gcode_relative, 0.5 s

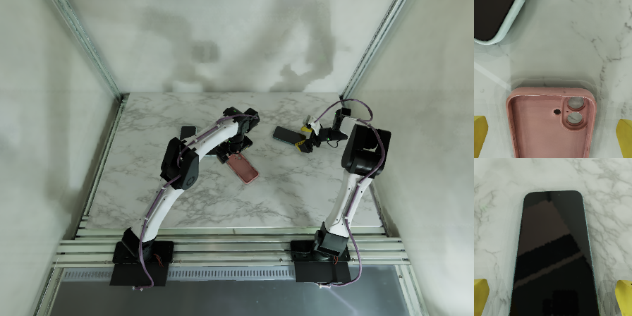R 475 -305 31, 32 74 -59, 91 -41 -2, 92. L 381 -4 37, 7 7 -99, 62 -79 -2, 92. Camera -110 -8 851, 50 -1 -87, -1 -100 1

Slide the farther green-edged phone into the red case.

T1 G91 G1 X-0.1 Y-2.0 Z-18.3 A-0.1 B0.0 C0.4 S92.8
T2 G91 G1 X-5.3 Y1.3 Z-17.0 A-0.4 B0.2 C0.0 S92.3
